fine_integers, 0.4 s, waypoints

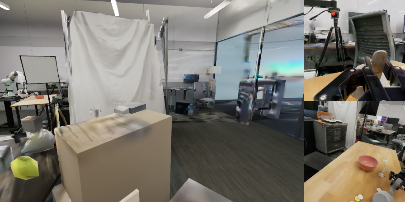R 413 98 135, 20 96 18, 98 -20 0, 20. Camera 2899 -3476 615, 7 98 -20, 100 -7 0
41347,9757,13474,-12061,-9855,-14481,1972

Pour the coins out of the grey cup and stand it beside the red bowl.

43758,8185,17784,-14182,-15152,-10713,0
